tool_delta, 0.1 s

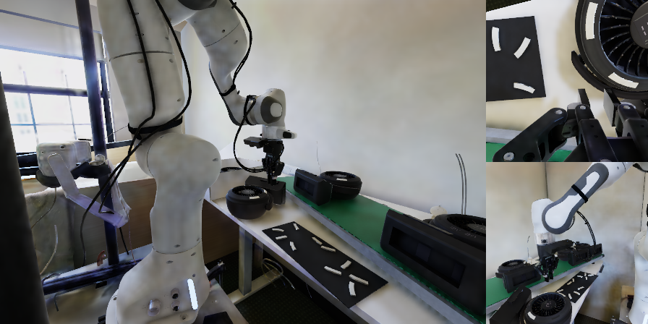R 117 227 753, 0 100 -2, -38 2 92, 22. Camera 381, 0 20 98, 100 -1 0

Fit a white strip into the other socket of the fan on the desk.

R502445502498499441501
